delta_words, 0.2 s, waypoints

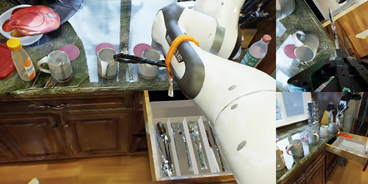R 160 642 523, -16 97 18, -48 8 -87, 3. Camera 1091, 8 84 54, 100 -9 0

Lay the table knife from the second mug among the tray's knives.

R right 36 down 16 near 23 tipnear 4 cw 9 tipright 2 close 3
